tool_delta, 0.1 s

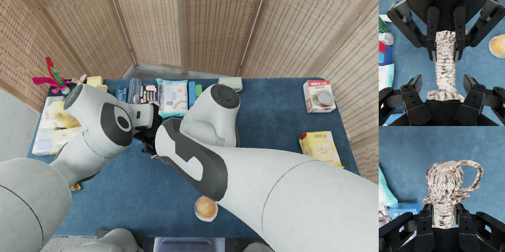R -44 683 229, -34 94 0, -1 0 -100, 29. L -99 666 235, 50 86 0, -1 1 -100, 65. Camera 852, -2 92 39, 100 2 0

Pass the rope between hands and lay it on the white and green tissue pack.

R500500500500500500480 L495505517499500500499
